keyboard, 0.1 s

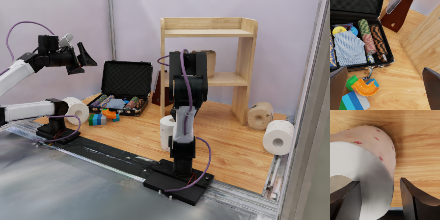R 77 443 935, 17 91 39, 86 5 -50, 46. L -349 273 1183, 58 14 81, 76 -46 -46, 91. Camera 553, 0 38 92, 100 0 0

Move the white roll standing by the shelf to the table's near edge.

R> d3 r1 w2 i4 e1 l3
